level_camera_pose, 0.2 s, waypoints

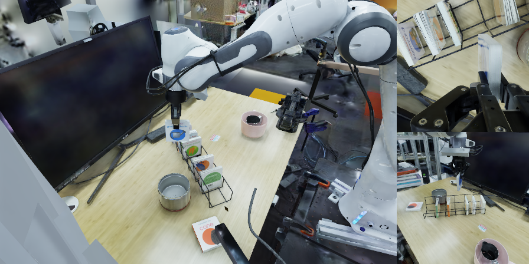R -81 565 741, -4 100 2, 1 2 -100, 13. Camera 798, 0 63 78, 100 0 0
R480641435496600502501502400013

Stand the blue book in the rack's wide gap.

R492639437490599497519499402000
